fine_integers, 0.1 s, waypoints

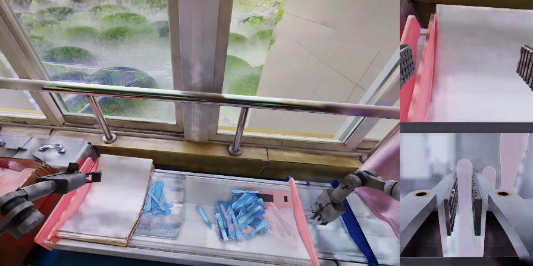R 435 -531 -70, 0 -3 -100, 100 -5 0, 12. L 481 439 161, 72 0 -69, 0 -100 -1, 81. Base. Camera 58 4 808, 72 1 -69, 4 -100 3
43464,-53149,-7048,22561,21500,-371,1159,48086,43917,16063,-28844,85,-12283,8060,0,0,0

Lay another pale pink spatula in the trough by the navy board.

43512,-53187,-7088,22550,21484,-329,3040,48117,43884,16085,-28859,138,-12306,8060,-37,-34,-2
